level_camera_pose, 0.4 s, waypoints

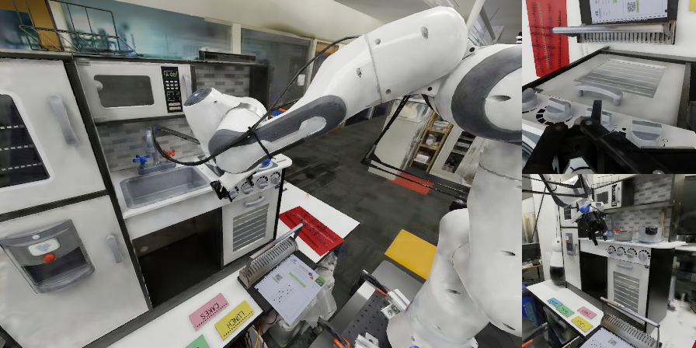R -44 389 577, 25 91 32, -73 39 -55, 80. Camera 907, 3 48 88, 100 -6 0
R489597394525591532427539445080

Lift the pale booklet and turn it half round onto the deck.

R497634379549576542440565452080
